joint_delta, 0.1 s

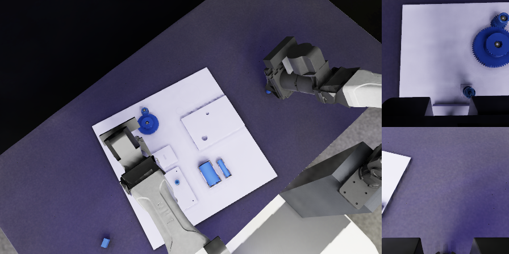R joints 2 90 42 1 0 0, 362 -234 32, 68 3 -73, 5 -100 0, 13. L joints -8 115 80 -28 2 5, 435 190 29, 45 -10 -89, -22 -97 0, 8. Camera 236 198 880, 22 -20 -95, -68 -73 0

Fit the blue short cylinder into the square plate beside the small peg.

R500500500500500500487 L498499497498504502521
